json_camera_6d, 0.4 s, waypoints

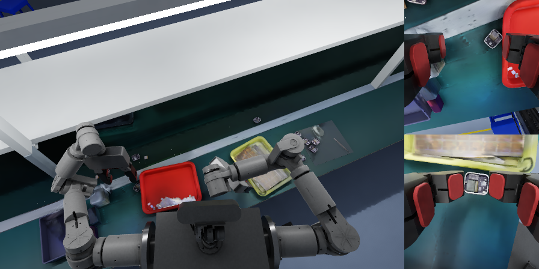R 207 237 1290, 39 25 89, 61 65 -45, 21. L -413 231 1249, 2 56 83, 100 -3 -1, 106. Camera 1293, -2 -53 -85
{"right": {"position": [0.207, 0.237, 1.290], "rotation": [0.690, -0.716, -0.106, 0.608, 0.652, -0.453], "gripper": 0.021}, "left": {"position": [-0.413, 0.231, 1.249], "rotation": [-0.020, -0.831, 0.555, 1.000, -0.029, -0.007], "gripper": 0.106}}

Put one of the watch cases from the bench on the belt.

{"right": {"position": [0.176, 0.171, 1.311], "rotation": [0.547, -0.837, 0.022, 0.789, 0.506, -0.348], "gripper": 0.012}, "left": {"position": [-0.412, 0.228, 1.249], "rotation": [-0.020, -0.832, 0.555, 1.000, -0.029, -0.007], "gripper": 0.106}}
